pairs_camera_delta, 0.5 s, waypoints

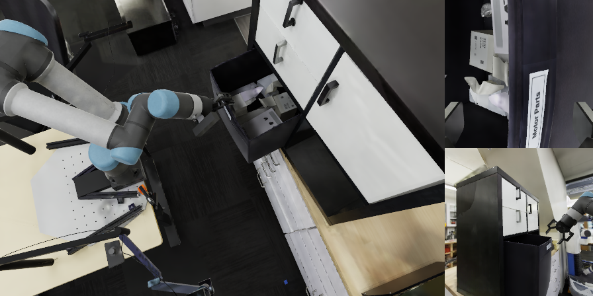R 4 -131 991, 59 -5 81, -66 55 51, 78. Camera 1231, -1 -33 -94

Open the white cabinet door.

position x=-8 y=+0 z=-13 rotation rx=+0.2 ry=+0.2 rz=+0.2 grip=+7
